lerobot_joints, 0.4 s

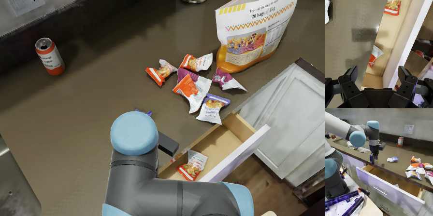R joints -212 -107 138 -121 -90 30, 336 -53 54, 0 0 -100, -89 -46 0, 75. Camera 137 1 746, 46 -24 -85, -48 -88 -1
{"j1.pos": -212.3, "j2.pos": -107.0, "j3.pos": 138.1, "j4.pos": -121.2, "j5.pos": -89.8, "j6.pos": 30.0, "grip.pos": 88}

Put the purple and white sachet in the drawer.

{"j1.pos": -209.0, "j2.pos": -88.8, "j3.pos": 117.9, "j4.pos": -119.2, "j5.pos": -89.8, "j6.pos": 24.1, "grip.pos": 88}
